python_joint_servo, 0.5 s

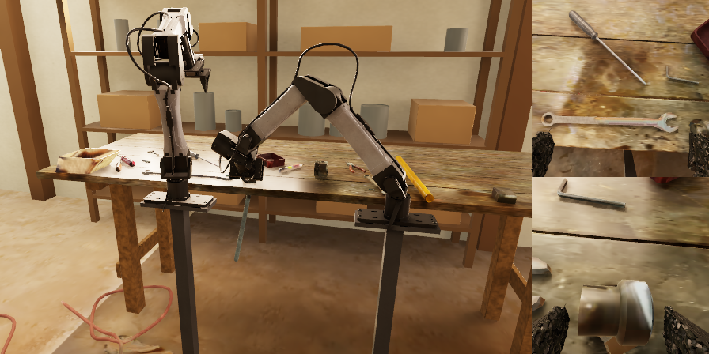R joints 79 133 90 -22 50 60, 223 153 25, 81 12 -58, 13 -99 -3, 63. L joints 13 78 100 -85 6 10, 275 363 308, 46 1 -89, 4 -100 0, 94. Camera -982 -178 435, 93 21 -32, 22 -98 0
right.servo_j([1.381, 2.320, 1.575, -0.376, 0.869, 1.048])
right.gripper.move(0.063)
left.servo_j([0.234, 1.354, 1.743, -1.481, 0.098, 0.169])
left.gripper.move(0.094)

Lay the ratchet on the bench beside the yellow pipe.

right.servo_j([1.363, 2.332, 1.560, -0.309, 0.827, 1.029])
right.gripper.move(0.062)
